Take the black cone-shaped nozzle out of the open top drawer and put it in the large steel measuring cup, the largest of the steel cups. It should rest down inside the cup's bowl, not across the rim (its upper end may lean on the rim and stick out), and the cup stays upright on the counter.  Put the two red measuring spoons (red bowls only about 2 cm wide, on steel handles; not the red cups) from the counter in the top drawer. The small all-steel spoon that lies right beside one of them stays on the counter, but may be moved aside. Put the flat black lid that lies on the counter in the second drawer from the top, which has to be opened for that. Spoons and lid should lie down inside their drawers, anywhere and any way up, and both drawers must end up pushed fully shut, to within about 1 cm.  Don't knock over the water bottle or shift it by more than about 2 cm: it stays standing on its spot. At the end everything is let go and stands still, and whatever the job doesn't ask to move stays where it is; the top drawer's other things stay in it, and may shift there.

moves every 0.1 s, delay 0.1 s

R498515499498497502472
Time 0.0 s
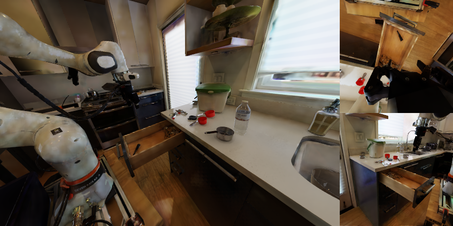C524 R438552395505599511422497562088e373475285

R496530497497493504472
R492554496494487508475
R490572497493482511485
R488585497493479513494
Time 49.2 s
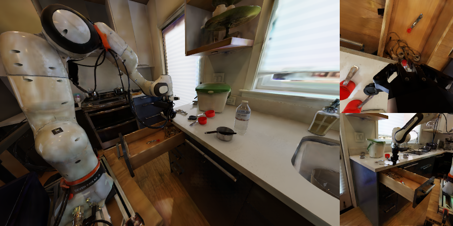C524 R493595421500600500426500567031e423469345

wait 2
R499500500499499500469
R499500501499500500469
R500500500499500500472
R500500500499500500482
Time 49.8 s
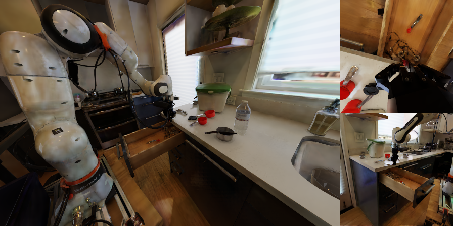C524 R493595421500600500425500567018e423469345

R496488492499500500483
R491475485499500500483
R478465474499504500490
R466459464499508500490
R447469453499519499490
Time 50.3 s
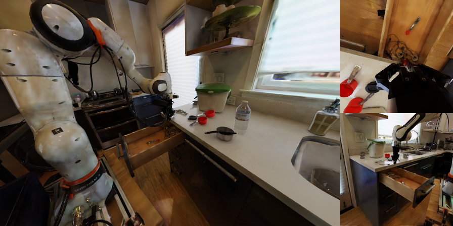C524 R490589419499600501426499567018e419467340

R432482447499528499490
R424508445498535498490
R423527446498538498490
R436549453499538497490
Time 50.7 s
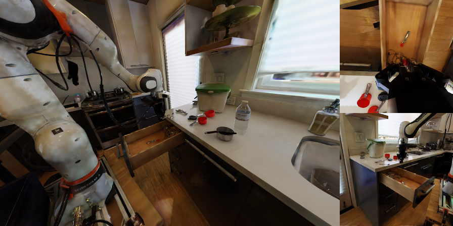C524 R472585406497600500446498584018e408462326

R448565459499538496490
R464573467500535497490
R474576474500532497490
R484572484500522498490
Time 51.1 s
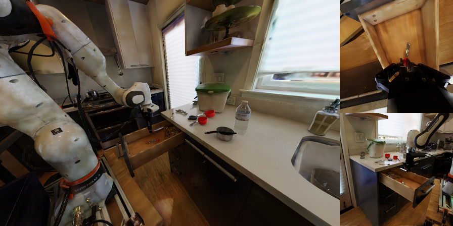C524 R456603394499600500479500598018e404462322

R490568492500514499490
R496557498499507499490
R499548502499504500490
R501536504
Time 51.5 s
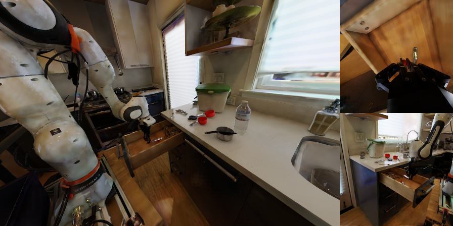C524 R451620389500600500492500600018e411464333

R503527506
R504520508
R505517509
R505513509
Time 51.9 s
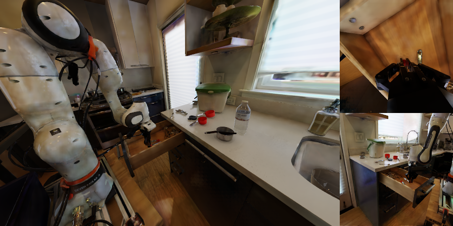C524 R451627389499600499493501600018e417466341

R505510508
R504507507
R504506507
R504505507
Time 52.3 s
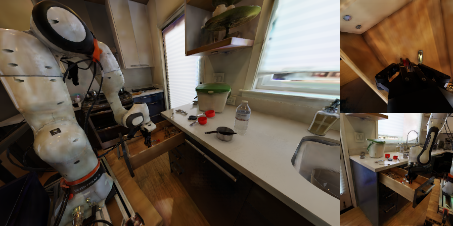C524 R451629389499600499493501600018e419467343

R504505506
R503504503
R502503501
hold
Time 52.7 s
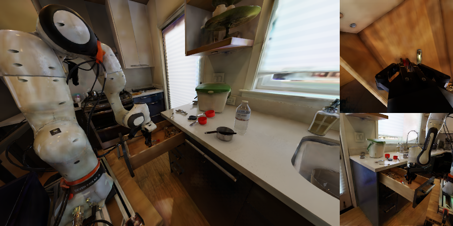C524 R452630391499600500494500600018e420468345

hold
R501498499
R500498499
R500498500
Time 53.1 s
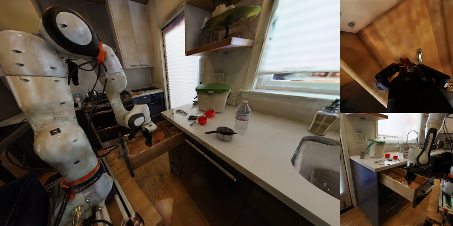C524 R452631391500600500494500600018e421469345

R500498500
R500498500
R499498500
R499498500
R499498500
R499498500
R499498499
hold
R499499499
R498500498
R498500498
R498500498
R498500498500500500515
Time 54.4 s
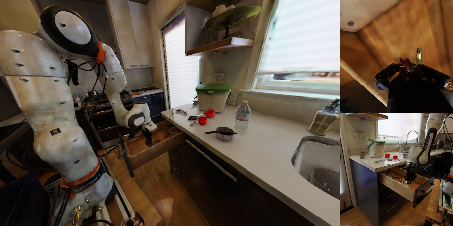C524 R452630391500600500494500600018e420468345

R499500498500500500515
R499500498500500500515
R500500499500500500506
R500485500
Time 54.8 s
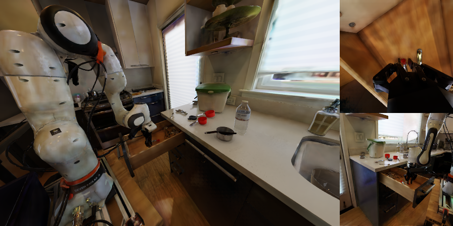C524 R452630391500600500494500600033e420468344

R499471501
R491452504497498498478
R483437507494496496478
R465428515487491491481
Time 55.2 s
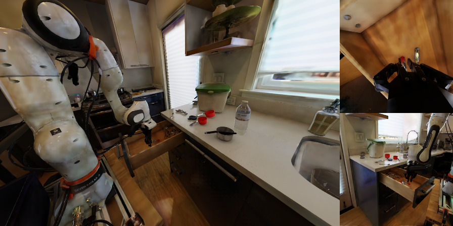C524 R452624391500600498493502600024e415466339

R452425521481487486491
R437432520479486482490
R428442517480486480490
R420458508486489481493
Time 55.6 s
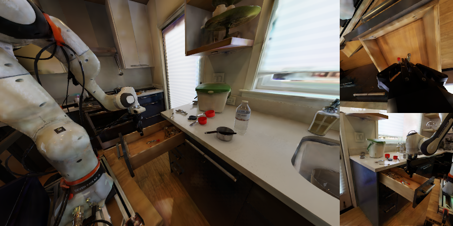C524 R436604396514597482480521596004e399462324

R416470501491491483500
R413481494494493485500
R411487489496494487500
R407495487496495488500
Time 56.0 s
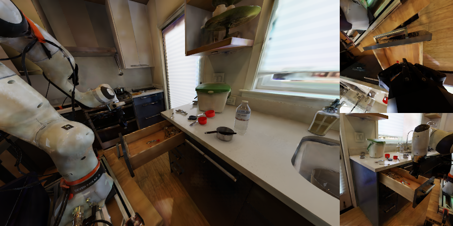C524 R411595396534591476474534590000e390462316

R404500486496495488500
R418521490501495489500
R431541495506494490500
R464560501509496494500
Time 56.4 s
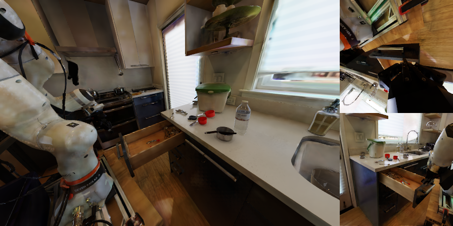C524 R388595391550585482472536589000e387463316

R486573508511497500500
R498574508506500504500
R501571505501502506500
R495558503498503507500
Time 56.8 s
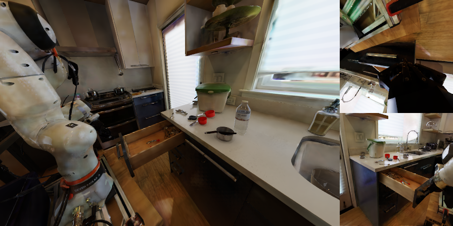C524 R387610393558581496469527591000e390464332

R489547504498503507500
R486536506498503507500
R485528507499502506500
R485520507499502506500
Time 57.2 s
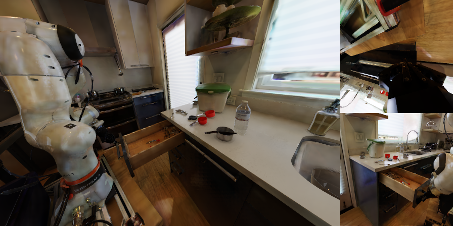C524 R389622392557582494469527591000e396468348

R485515506499502505500
R484511506499502505500
R485509506499501505500
R486508505500501504500
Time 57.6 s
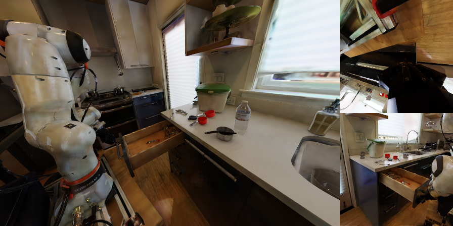C524 R389624393556583494470527591000e398469353

R487508505500501504500
R488507504499501504500
R491506502499501503500
R495504501
